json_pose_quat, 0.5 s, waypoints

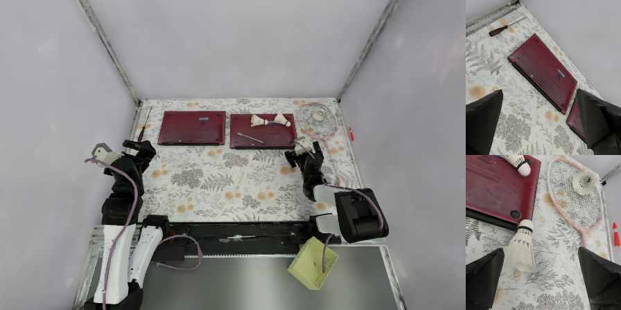R 346 -291 109, 97 1 -25, 12 -89 45, 86. L 220 344 314, 90 38 -22, 43 -66 61, 87. Camera -185 6 982, 50 2 -86, 0 -100 -2
{"right": {"position": [0.346, -0.291, 0.109], "rotation": [0.144, 0.766, 0.191, 0.597], "gripper": 0.086}, "left": {"position": [0.220, 0.344, 0.314], "rotation": [0.088, 0.671, 0.401, 0.617], "gripper": 0.087}}

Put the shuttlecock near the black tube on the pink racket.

{"right": {"position": [0.352, -0.281, 0.040], "rotation": [0.132, 0.784, 0.212, 0.569], "gripper": 0.087}}
